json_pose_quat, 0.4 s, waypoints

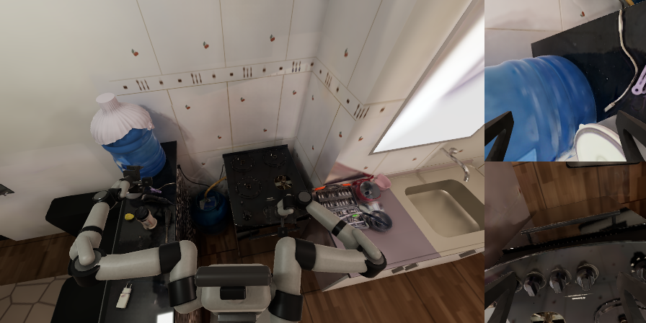R 312 -204 174, 1 -5 -100, 6 100 -5, 89. L 521 481 304, 77 -18 -61, -62 0 -78, 89. Camera -104 -34 1159, 63 1 -77, -2 -100 -3
{"right": {"position": [0.312, -0.204, 0.174], "rotation": [0.004, 0.030, 0.999, -0.025], "gripper": 0.089}, "left": {"position": [0.521, 0.481, 0.304], "rotation": [0.249, -0.608, 0.660, -0.363], "gripper": 0.089}}

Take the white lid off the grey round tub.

{"right": {"position": [0.312, -0.201, 0.174]}, "left": {"position": [0.459, 0.581, 0.279], "rotation": [0.310, -0.668, 0.612, -0.287]}}
